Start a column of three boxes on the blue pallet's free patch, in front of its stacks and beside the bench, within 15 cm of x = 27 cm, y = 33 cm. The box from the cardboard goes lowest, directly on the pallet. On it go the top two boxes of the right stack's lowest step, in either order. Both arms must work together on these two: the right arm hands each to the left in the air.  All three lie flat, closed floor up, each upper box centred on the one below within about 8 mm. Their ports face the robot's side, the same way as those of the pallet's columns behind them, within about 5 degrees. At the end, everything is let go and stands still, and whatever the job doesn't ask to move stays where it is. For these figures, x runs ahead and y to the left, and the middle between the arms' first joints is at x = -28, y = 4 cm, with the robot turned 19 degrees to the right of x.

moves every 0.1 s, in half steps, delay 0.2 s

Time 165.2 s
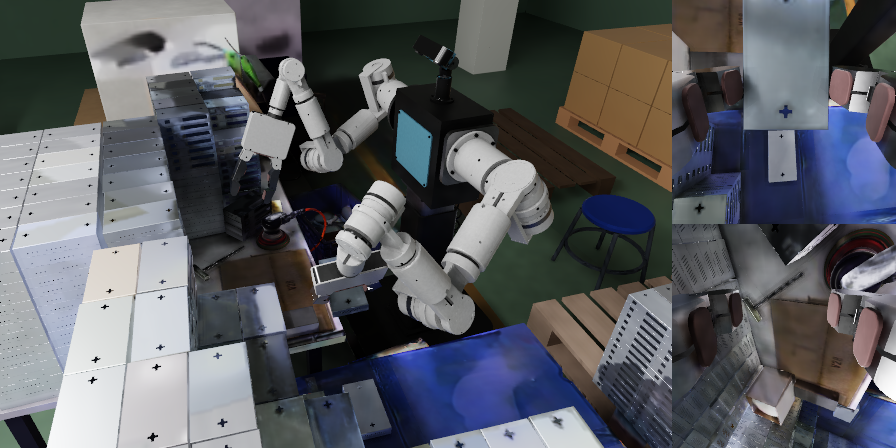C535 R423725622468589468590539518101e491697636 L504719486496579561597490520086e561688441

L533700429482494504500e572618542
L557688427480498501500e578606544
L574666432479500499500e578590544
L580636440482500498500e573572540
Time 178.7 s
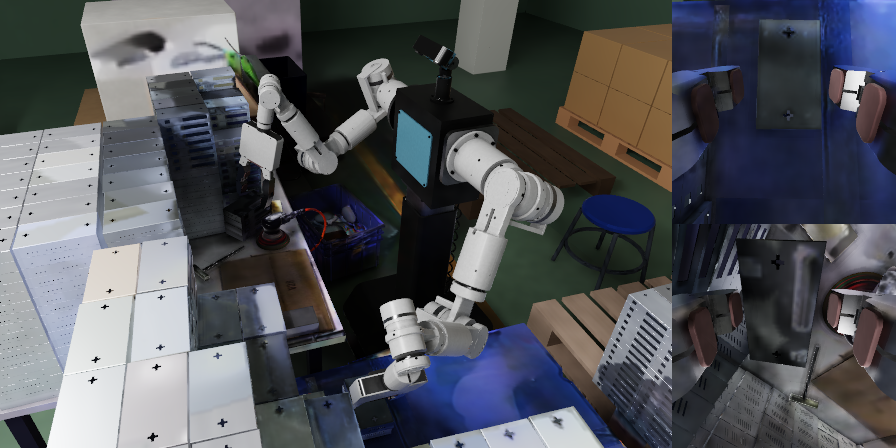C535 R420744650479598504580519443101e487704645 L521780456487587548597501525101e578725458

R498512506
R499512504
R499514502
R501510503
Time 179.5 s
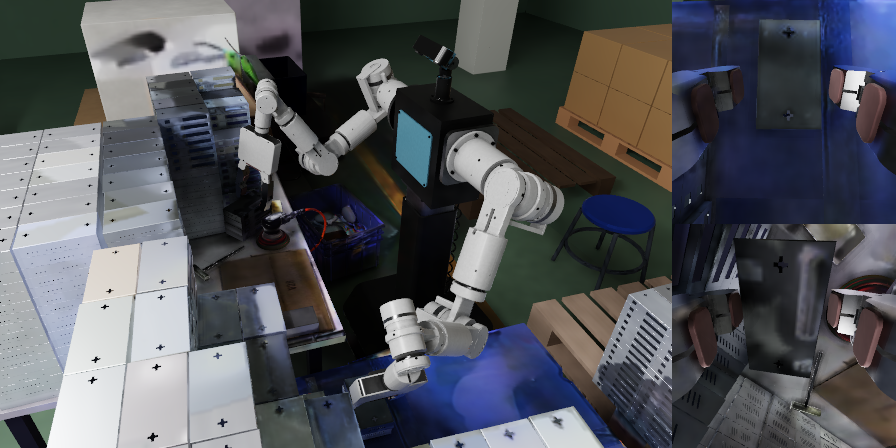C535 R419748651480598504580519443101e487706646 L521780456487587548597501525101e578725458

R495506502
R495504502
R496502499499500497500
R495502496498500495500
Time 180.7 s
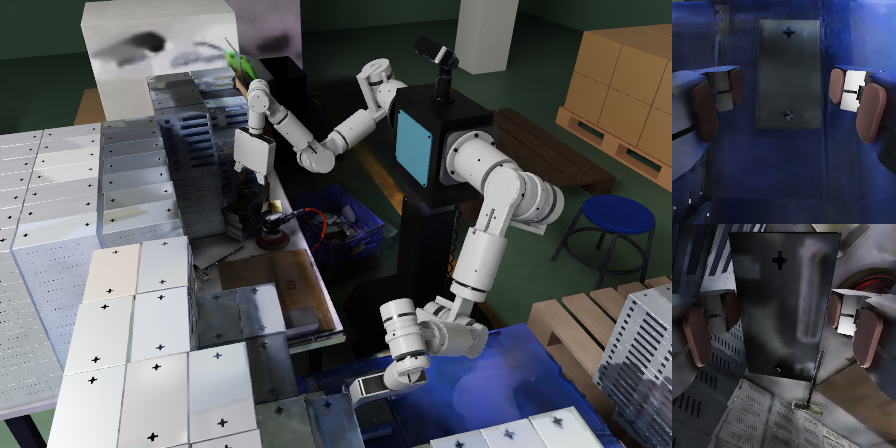C535 R416750651484599500580513442101e484704647 L521780456487587548597501525101e578725458

R499502497499500497500
R499502497497500497500
R499502497
R501500498
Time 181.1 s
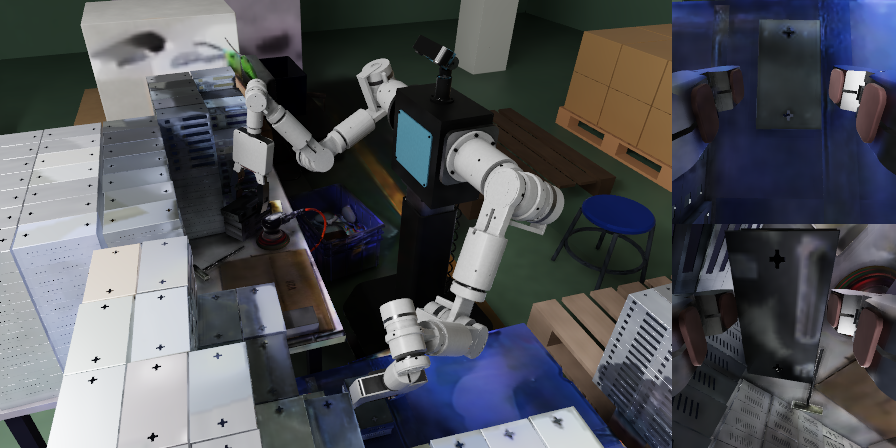C535 R416750650486599499580511441101e484703647 L521780456487587548597501525101e578725458

R503500497501498498488e506494489
R502500494501498498488e506492489
R505500493
R503498497
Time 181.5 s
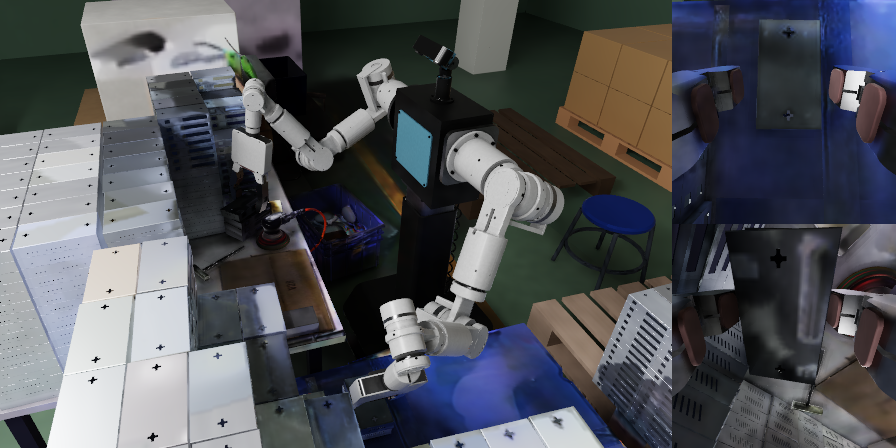C535 R415751650486599499581511442091e483702647 L521780456487587548597501525101e578725458

R501500496
hold
hold
hold
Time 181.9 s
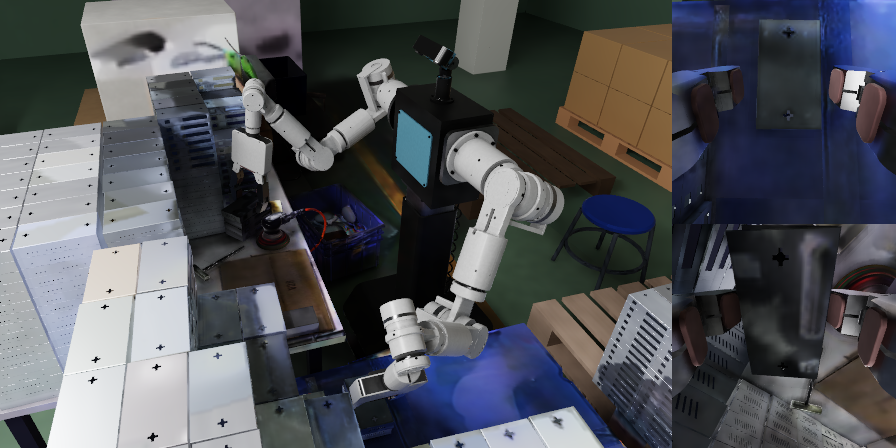C535 R416750650487599499581510442090e483701646 L521780456487587548597501525101e578725458

hold
R501496496
R502492494
R503490492499500502495
R503490492501500503495
R502488494
R502486494503500503500
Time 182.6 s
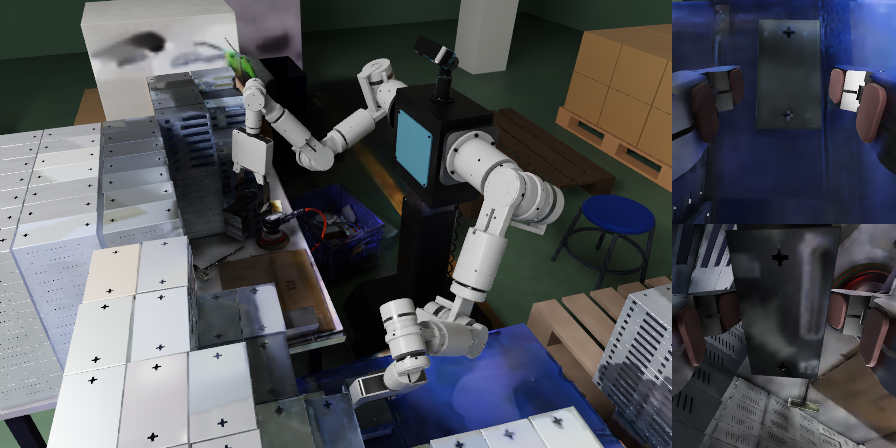C535 R417749648487599499581510442086e484701646 L521780456487587548597501525101e578725458

R500484494504500506496
R502482494502500505500
R502478494504500506500
R503476492505500508500
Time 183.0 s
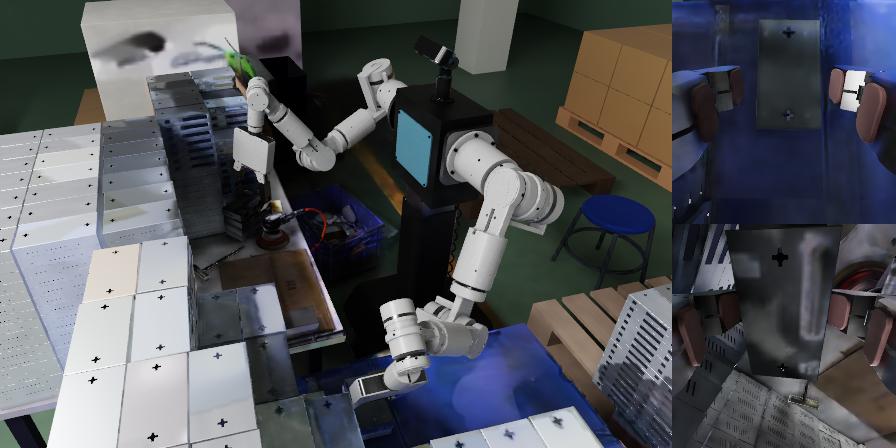C535 R417746647484599501580514442085e485700644 L521780456487587548597501525101e578725458

R503472491505500508500e501502498
R503468491505500508500e498498499
R500480496
R499494497
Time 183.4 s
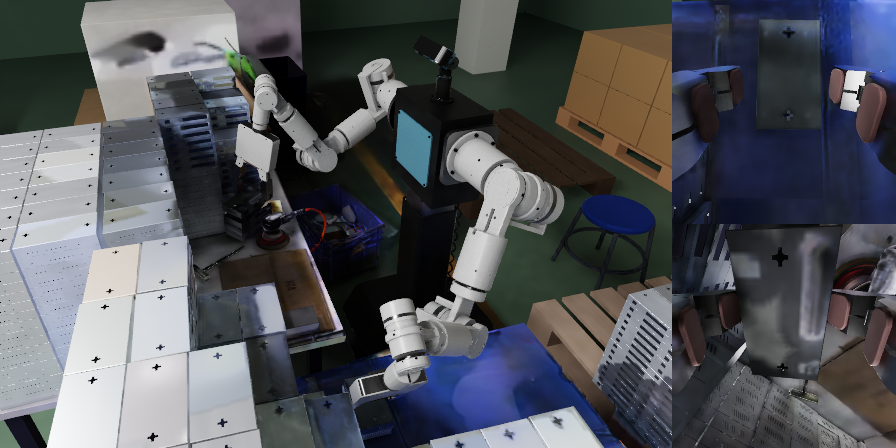C535 R418741645479598505580520443085e486700642 L521780456487587548597501525101e578725458

hold
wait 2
R500500494499494502500
R501498485500488504500
R501496479502480507500
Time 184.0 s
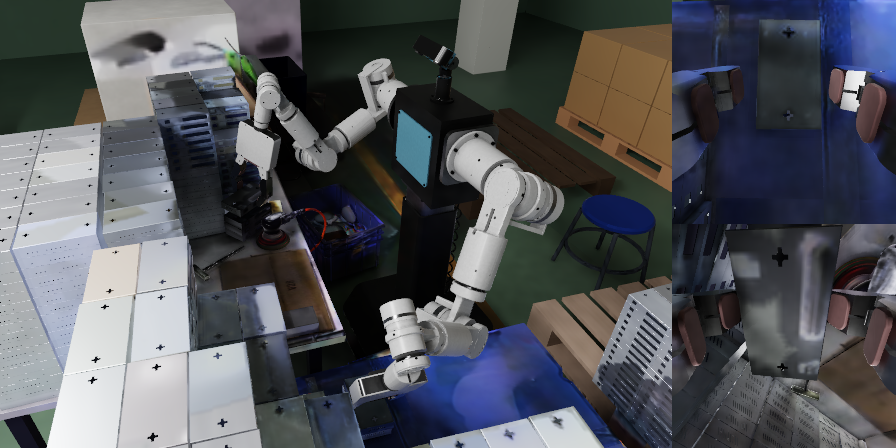C535 R418739645477597505579522443085e487700642 L521780456487587548597501525101e578725458

R503496474502476507500
R502498482500484504500
R501498481500482506500
R501498475501476509500
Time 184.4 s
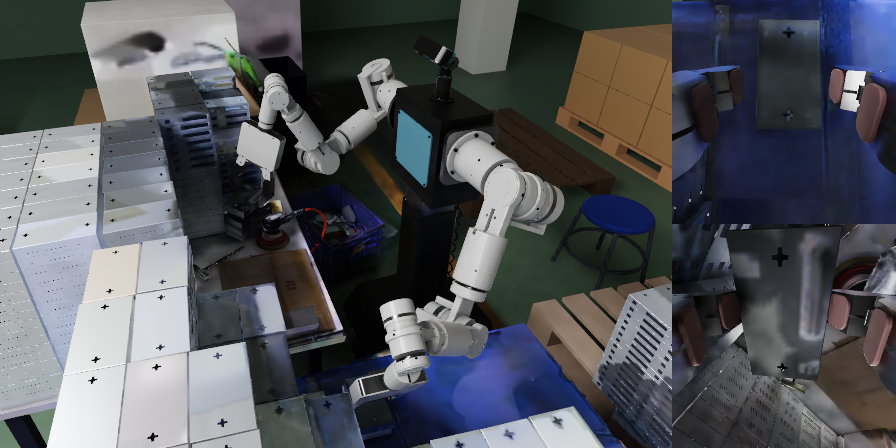C535 R419738641472596503585526455085e489702641 L521780456487587548597501525101e578725458

R503498475501478509500
R502496477502478507500
R501496475501476509500
R501496475501478509500
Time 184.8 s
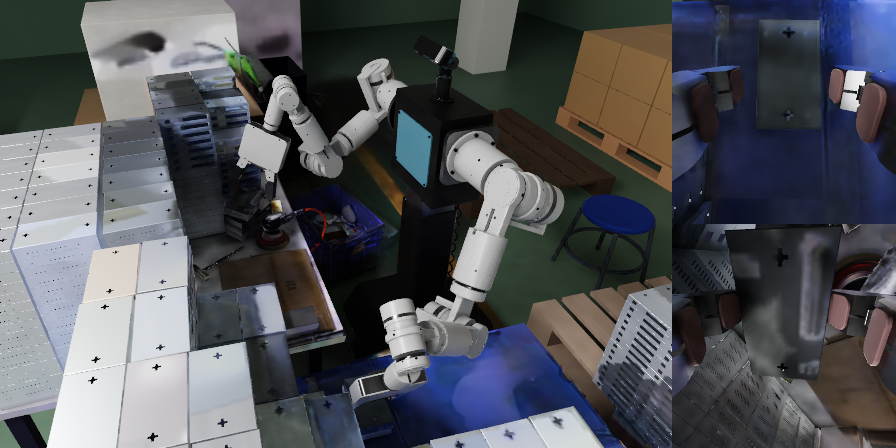C535 R419738636466594499590532470085e492705641 L521780456487587548597501525101e578725458

R502498477502480507500
R501498479502482507500
R501498481502484507500
R502498484500484504500
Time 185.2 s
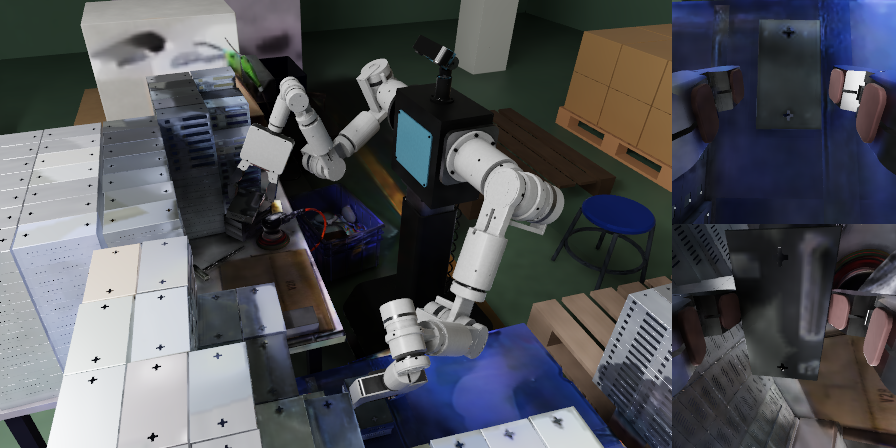C535 R419737631461592494591538485085e494708642 L521780456487587548597501525101e578725458

R501498485500486504500e516504491
R501498485500488504500e519504490
R503500486500488504500
R500498489500488504500
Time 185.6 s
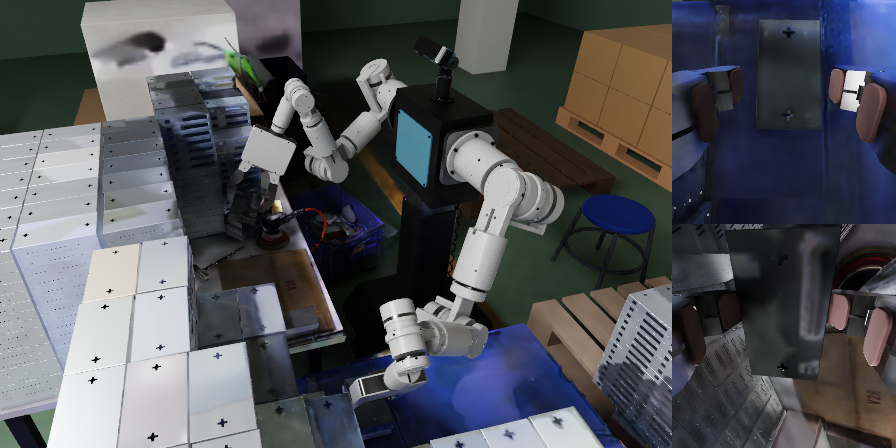C535 R419736627458590490591542496085e497710641 L521780456487587548597501525101e578725458

R502500490501490503500
R501500492501492503500
R501498492499494502500
R500498494499494502500e512498490
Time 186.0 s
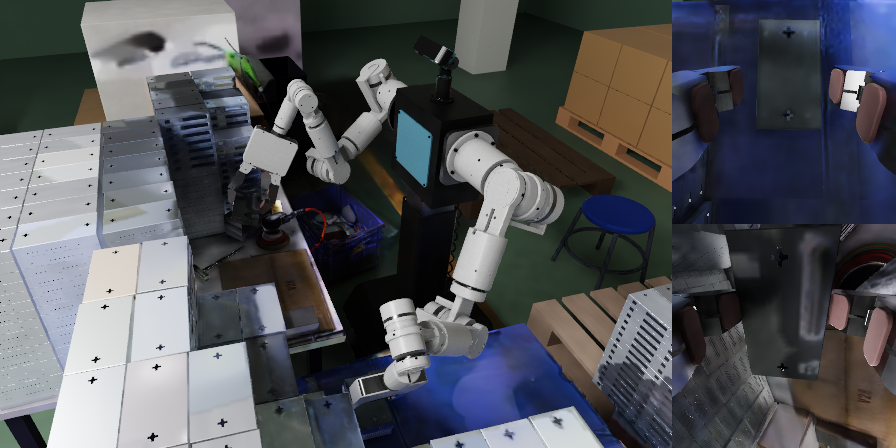C535 R419736624457589487590544504084e498711641 L521780456487587548597501525101e578725458

R500500494501494503500e514500490
R503500491499494502500
R500500494499494502500
R500500496501496503500
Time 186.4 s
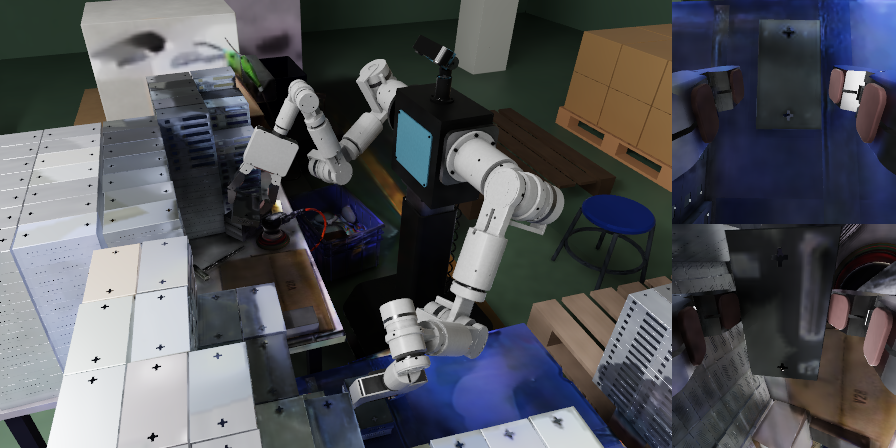C535 R419736623456589485589545508084e500711640 L521780456487587548597501525101e578725458

R500500496502496501500
R500498496500496500500
R500498496499496502500
R501500496499496502500
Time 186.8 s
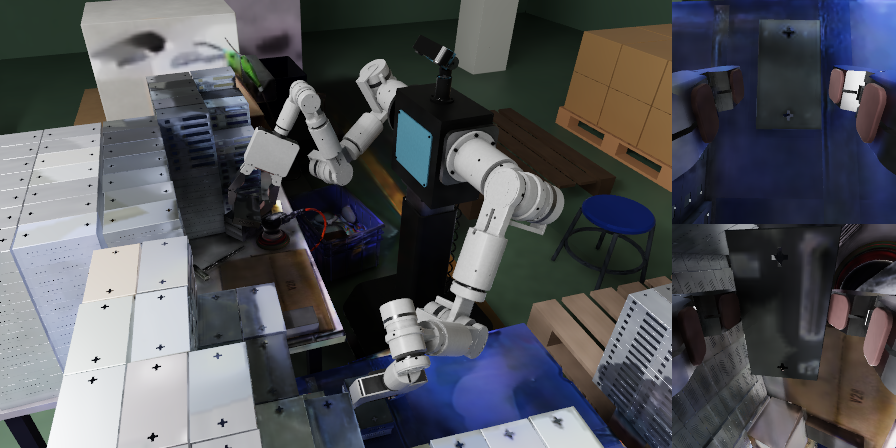C535 R419736622456588484588546512085e501712640 L521780456487587548597501525101e578725458

R500500496499496502500e511500493
R500500496502494501500e512498492
R503500492
R501500496499498502500
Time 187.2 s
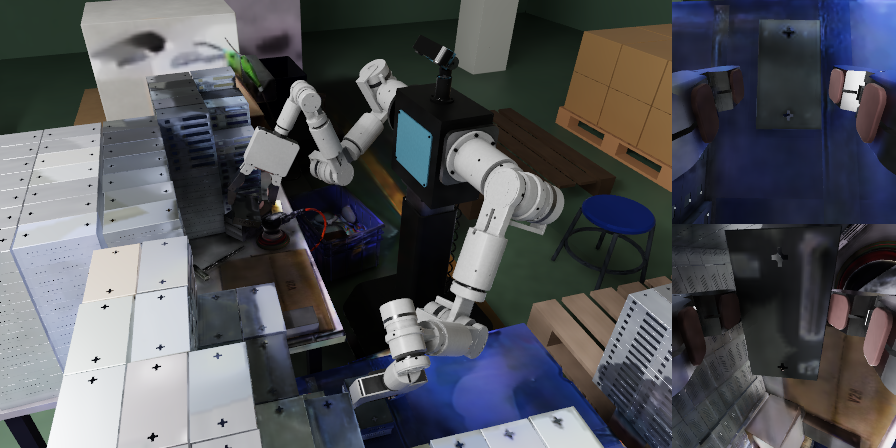C535 R419735621455588482587548515085e501712640 L521780456487587548597501525101e578725458

hold
R500498500
hold
hold
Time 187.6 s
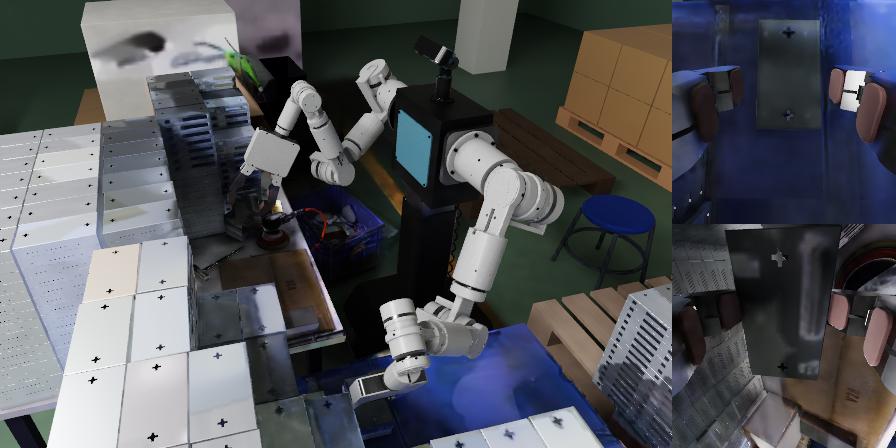C535 R419735620455587482586548516085e502712640 L521780456487587548597501525101e578725458

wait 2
L493494506502502501500e500496496
L473472522503504503500e493490491
L452446544504504506500e483482487
L443424566504508506500e477474481
L447412587506512502500e472466477
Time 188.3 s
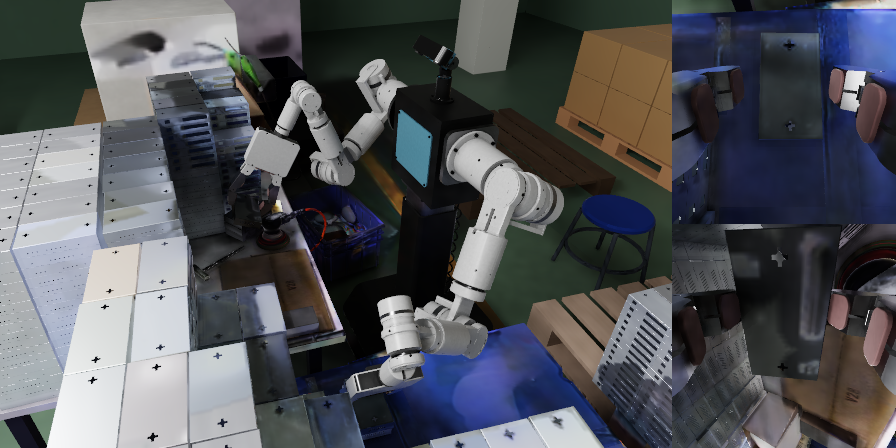C535 R419735620455587482586548516085e502712640 L518776461487586550597501523101e577723457

L459402604508514501500e469460476
L482404611507516498500e470460476
L506410611507518494500e470456476
L525424599504516489500e474458478
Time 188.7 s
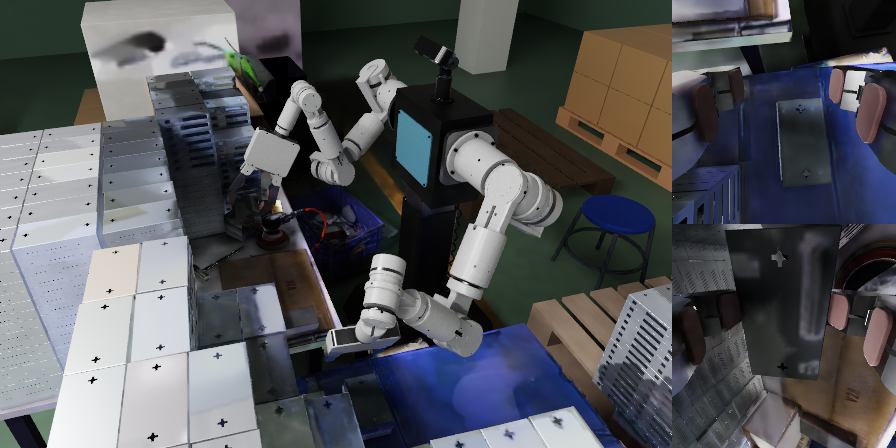C535 R419735620455587482586548516085e502712640 L509757481491582556599501515101e571716453

L536440582502514488500e479464482
L536458558501512492500e485474488
L524476532500508494500e492484493
L509492510e497492497
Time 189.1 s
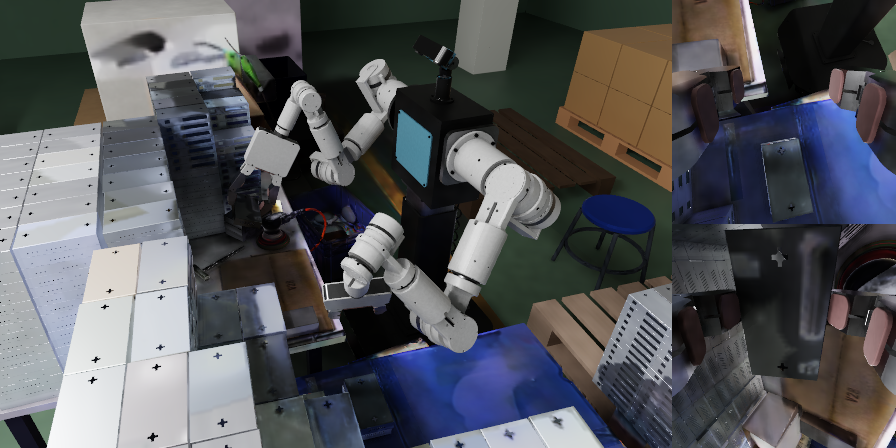C535 R419735620455587482586548516085e502712640 L514741501503581559600493504101e566709449

hold
hold
hold
hold
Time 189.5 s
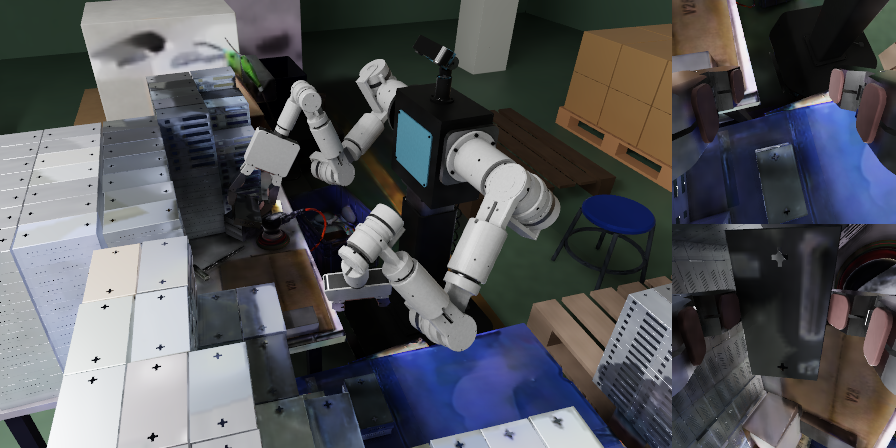C535 R419735620455587482586548516085e502712640 L516739504506581559600491502101e565707448

L488500510e495500502
L458498538502494501500e478496513
L420496571503490499500e455492528
L387496603503490499500e433482543
L362494632499488502500e420472556
L347494654496486505500e410462569
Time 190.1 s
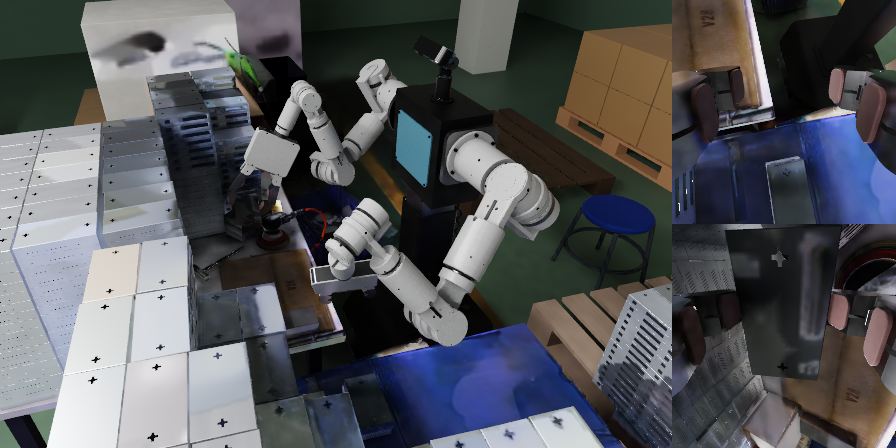C535 R419735620455587482586548516084e502712640 L503739515503580560599490507101e558705452

L341494665492486510500e409452579
L338490673487488517500e409442590
L344486673485490522500e415432597
L356478671483492528500e428428597
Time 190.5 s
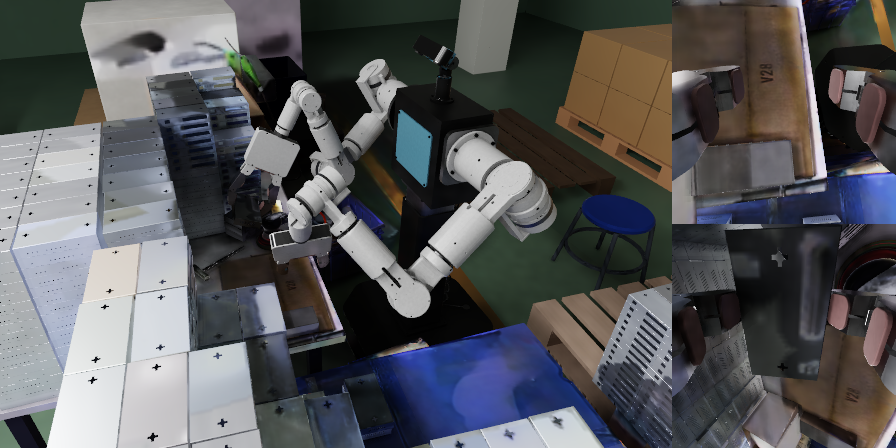C535 R419735620455587482586548516084e502712640 L469738548492582557598496519101e540696467

L375468660484496532500e439430595
L395458645486500533500e455436588
L418458623489502530500e468444576
L442464594491502524500e479458556
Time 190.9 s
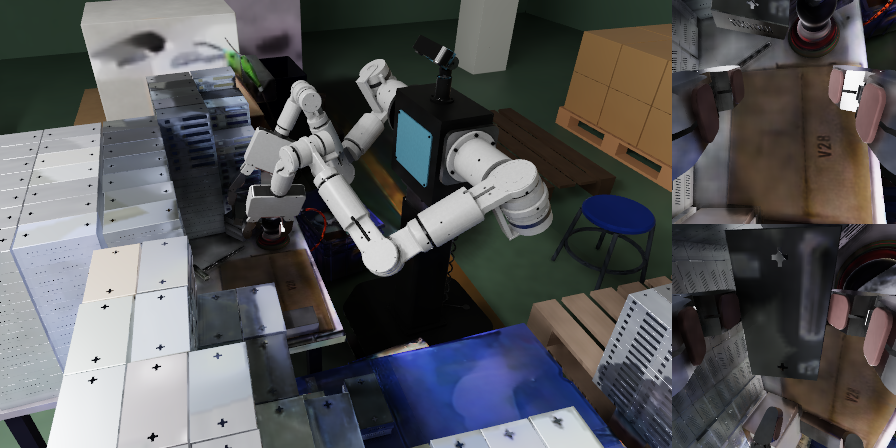C535 R419735620455587482586548516084e502712640 L438732583470583547595520525101e526682487

L471476555494502515500e490476533
L492490523498502506500e496492511
L499498504
hold
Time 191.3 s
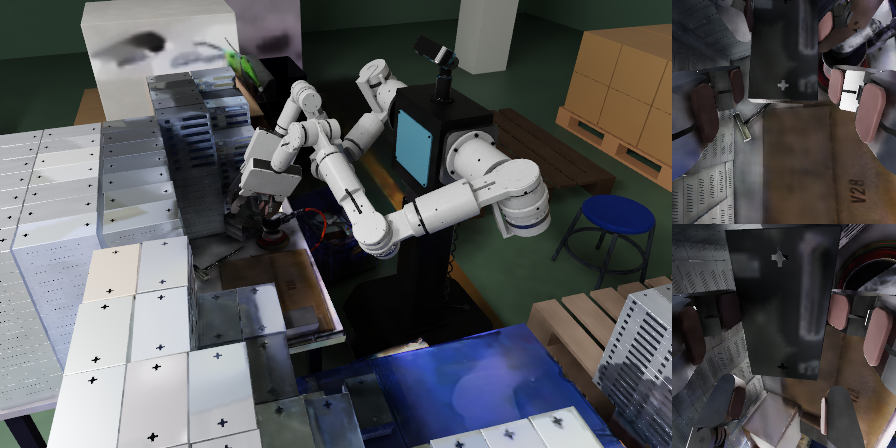C535 R419735620455587482586548516084e502712640 L428725600459580543591535522101e521674498

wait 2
L496512500
L492522499
L492524499502498501500e506540519
L494518500e506542524
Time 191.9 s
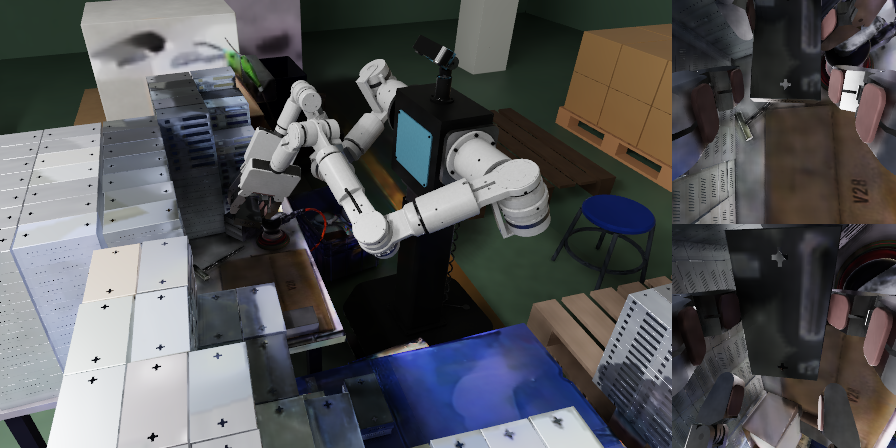C535 R419735620455587482586548516085e502712640 L427726600458580543591535522101e521675498

L499514508
L495506513
L495506513
L496506511
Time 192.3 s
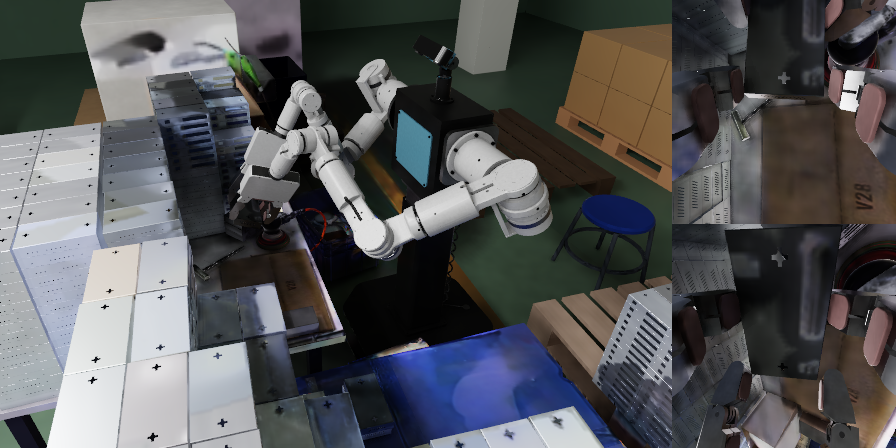C535 R419735620455587482586548516085e502712640 L426731600458580543591535523101e522681501

L495506513e501512520
L496504511502502501500e502514518
L498502510
L497504508
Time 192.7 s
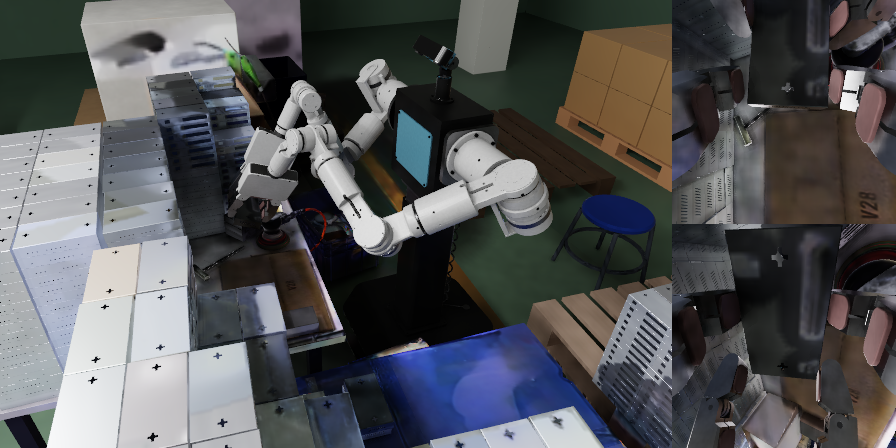C535 R419735621455587482586548516085e502712640 L424731603457580543590536523101e522681504

L497504509
L498504506502500501500
L497502508
L496506505
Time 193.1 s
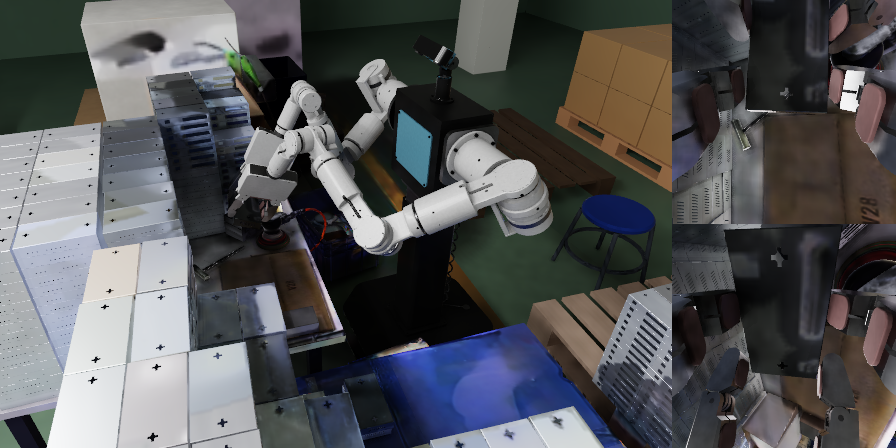C535 R419735621455587482586548516085e502712640 L423732604458579544591536523101e522682505

L498504506503502499500
L498502506
L499502504
L499502504
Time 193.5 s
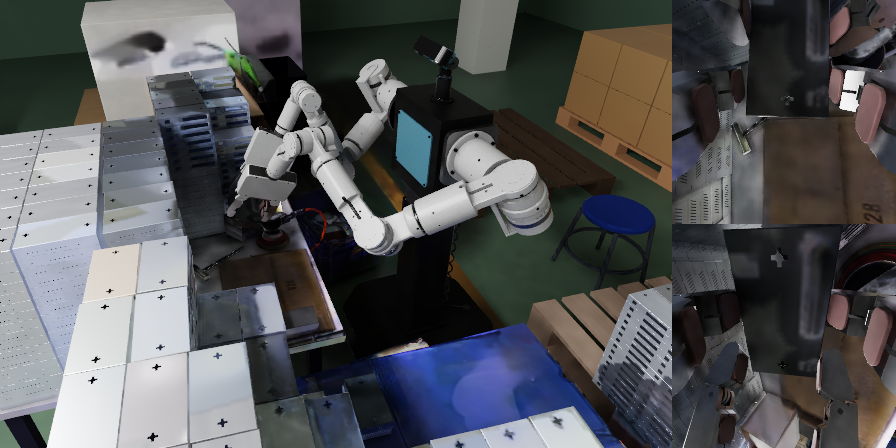C535 R419735621455587482586548516085e502712640 L423732605458579545591536523101e522682506

L498502506502500501500
L498502506
L499502504
L499502504
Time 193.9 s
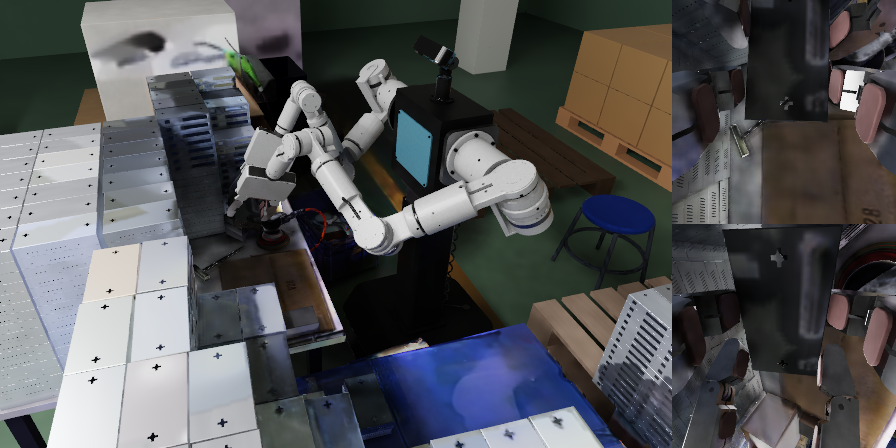C535 R419735621455587482586548516085e502712640 L423733607458578546591535523101e522683506

L499502504502500501500
hold
L499502502502502501500
L499502504
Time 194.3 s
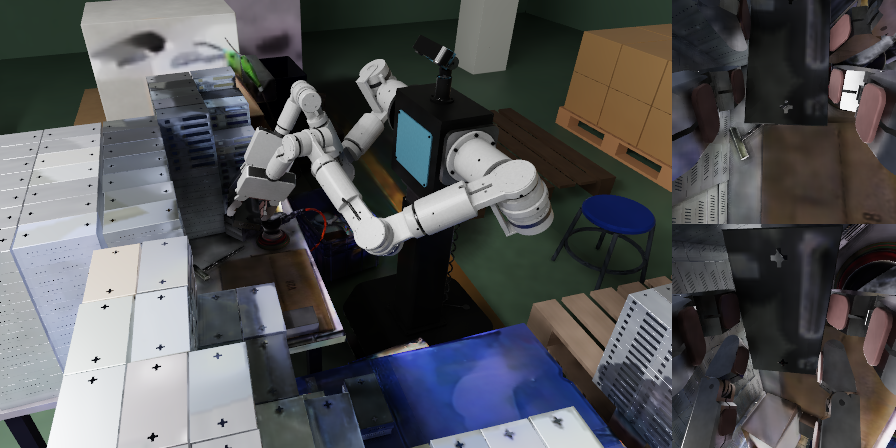C535 R419735621455587482586548516085e502712640 L422733608458578547591535523101e522683506

L497504503
L499502504502500501500
hold
hold
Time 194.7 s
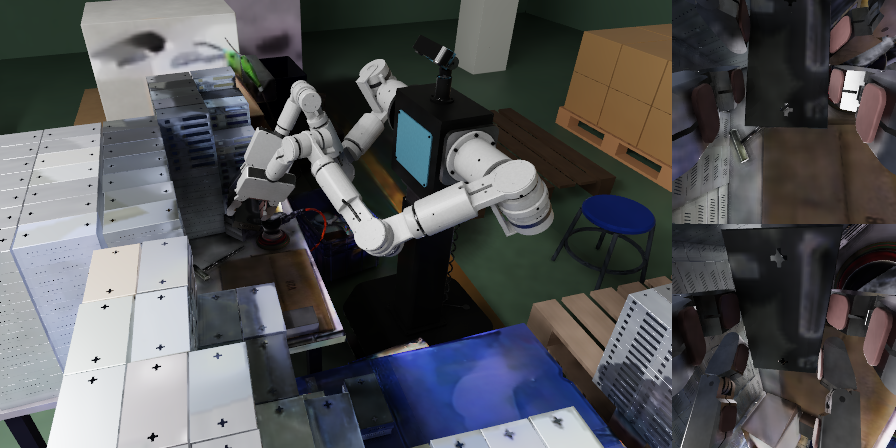C535 R419735621455587482586548516085e502712640 L422733608458577548591535523101e523684506

hold
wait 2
L498502499
L499502497504502501500
L501502496
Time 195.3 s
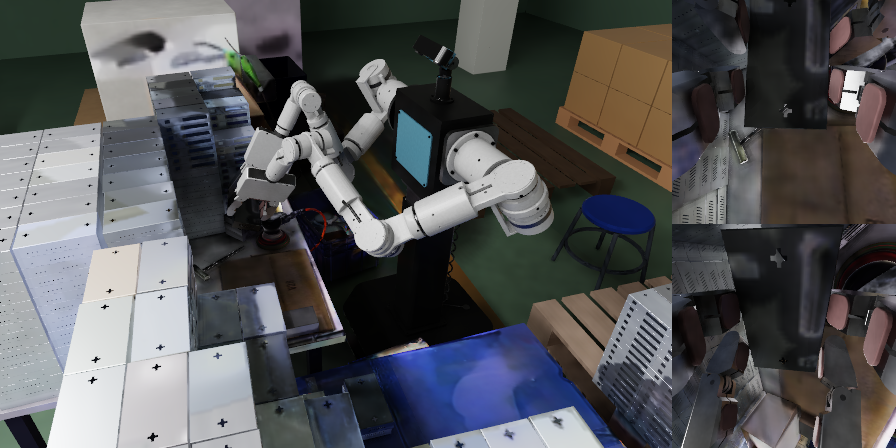C535 R419735621455587482586548516084e502712640 L422734609458577548591535523101e523685506

L500504494504500500500
L501502498
L500504500504502501500
L499502502506504502500
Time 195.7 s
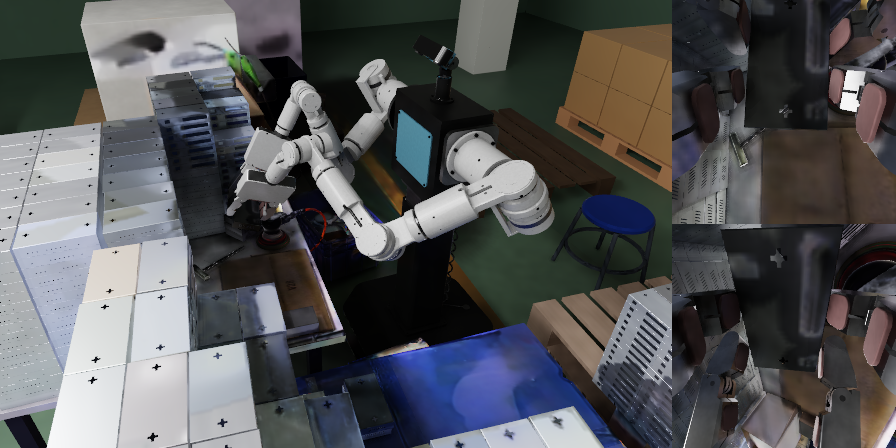C535 R419735621455587482586548516084e502712640 L422733608457575551591536523101e524687504

L499502502508504503500
L499502504508502503500
Le502500484
L500500500502502501475e499492487
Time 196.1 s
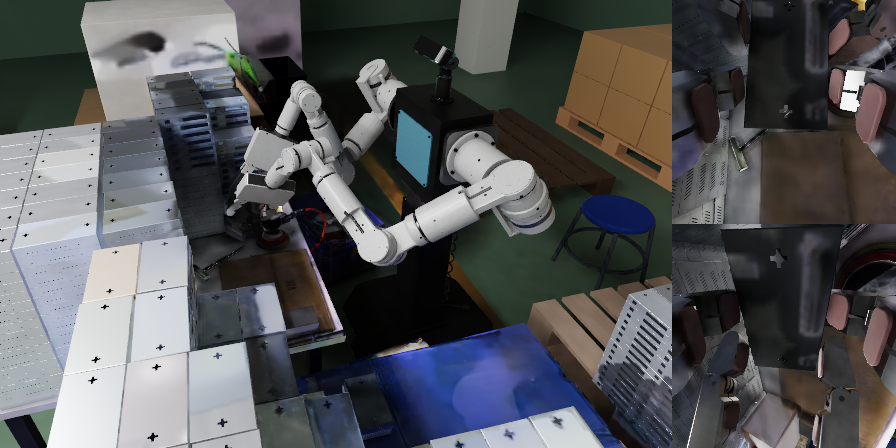C535 R419735621455587482586548516084e502712640 L422734609458572554590536523101e525690502

L499502497500502500475
L498500499500500500493
hold
hold
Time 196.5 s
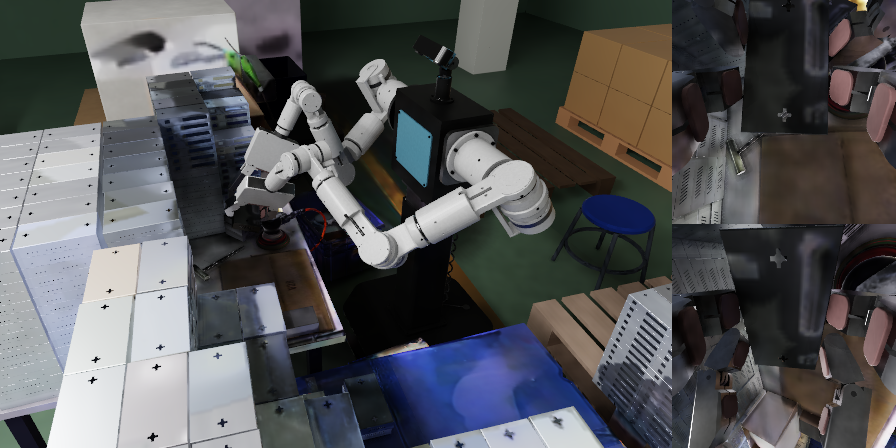C535 R420735620455587481586548516084e502712639 L422735609458572556591536523086e525690500

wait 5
R500500500500500500527
R500500500500500500527
R500500500500500500511
hold
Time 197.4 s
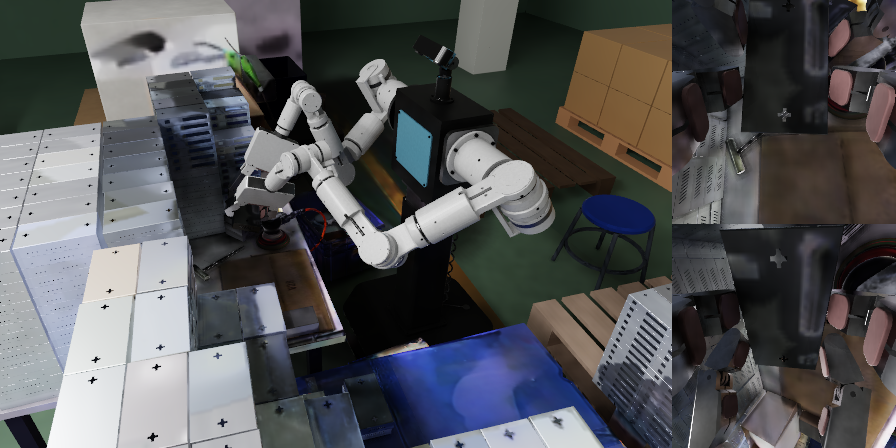C535 R420735620455587481586548516094e502712639 L422735609458572556591535523086e525690500

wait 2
R500494506496498499500
R500490513494498498500
R499486515492498499500
R501484515490496498500
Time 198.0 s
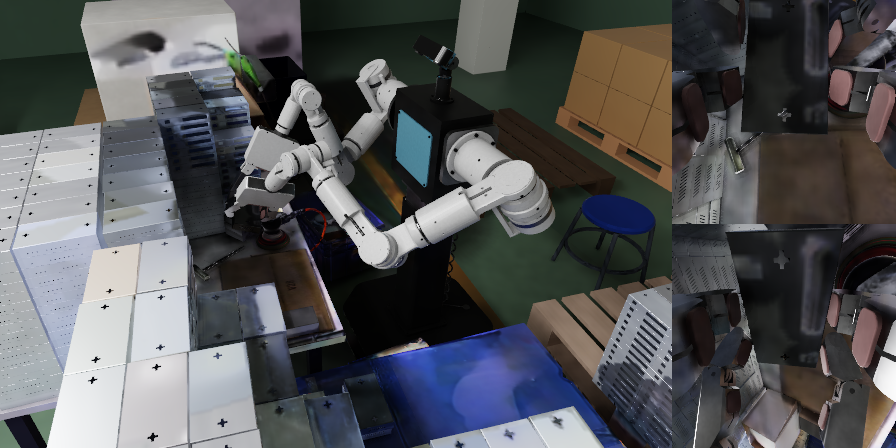C535 R420734620455587479586548516101e501711639 L422735608458572556591535523086e525690500

R503480514491496497500
R505476510491498497500e487472489
R507470509488496498500e489468483
R511466506486496497500
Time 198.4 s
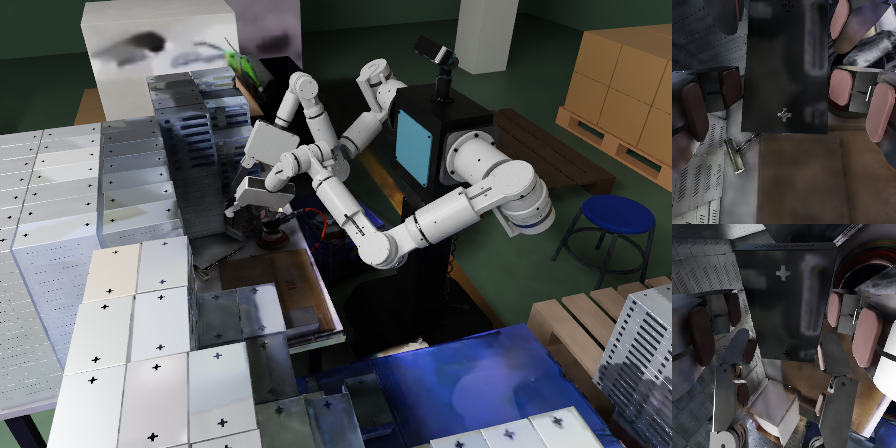C535 R420731624458586473587547515101e497708640 L422735608458572555591535523086e525690500

R509464510488496498500
R508466514490496498500
R501480509494500500500e490476492
R497494501e504488489
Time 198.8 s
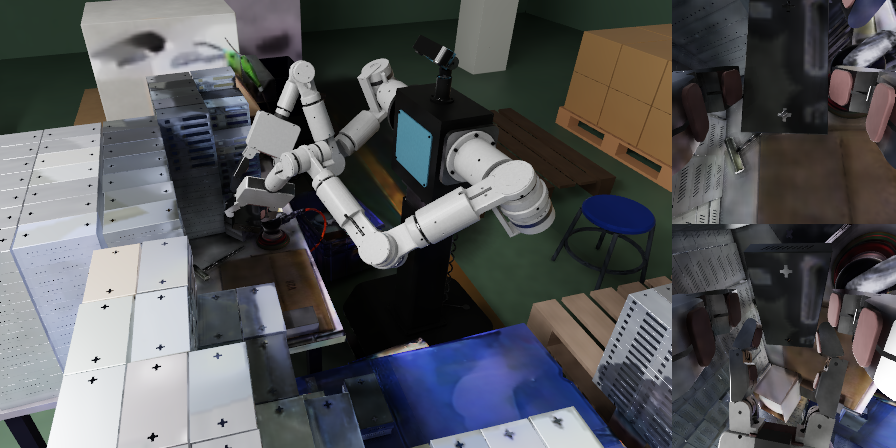C535 R423724625461584463587547515101e493702638 L422735608458572555591535523086e525690500

R501500496
hold
hold
L506504485501500496500e501502492
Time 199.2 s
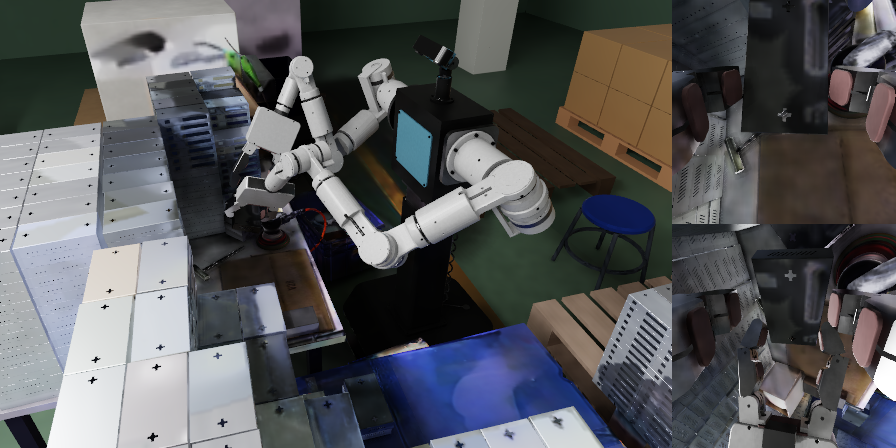C535 R422722626460584462587547513101e492699638 L422735608458572555591535523086e525690499

L518514445502498490500e507506469
L538524392501494481500e516512440
L560528349502494473500e525512415
L586516321503496469500e536512398
L608500299504498472500e550512382
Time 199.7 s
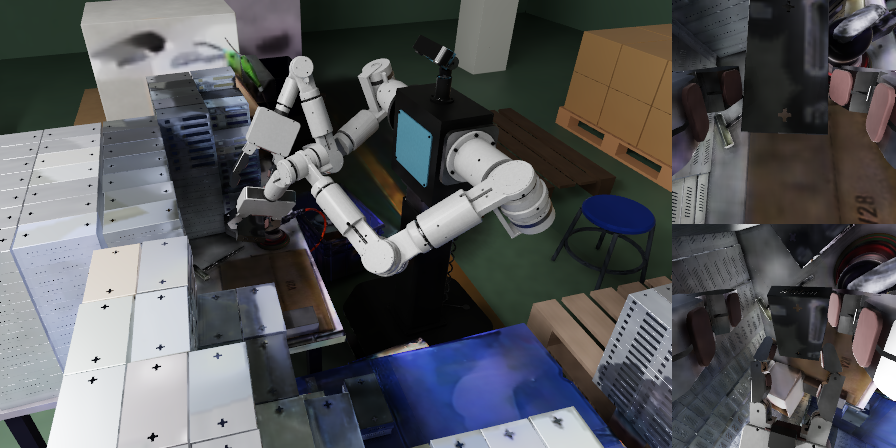C535 R422722626460584462587547513101e492699638 L429739593465576555594525525086e528691490

L633478291505502474500e564508372
L652464290504506478500e572498375
L663448296501510485500e580492381
L667446302495512492500e586484389
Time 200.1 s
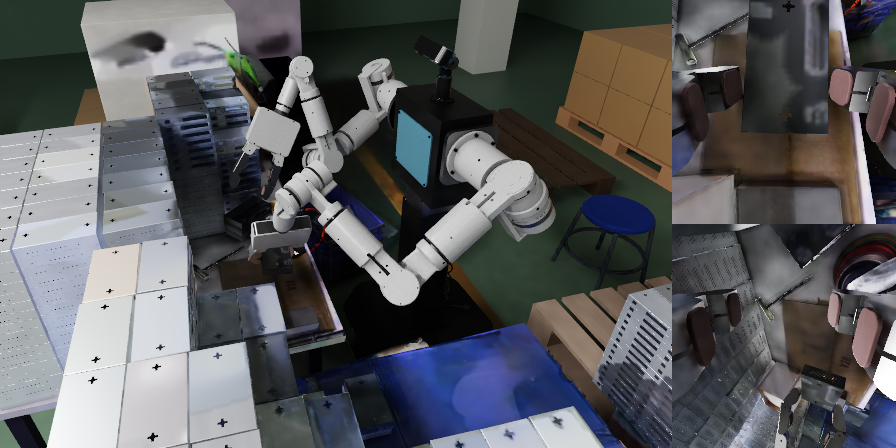C535 R422722626460584462587547513101e492699638 L456738551483580558597503524086e539693466

L665448318493514495500e587480402
L654454344492514499500e583478420
L628464374489512502500e570480438
L598476402489508502500e555482456
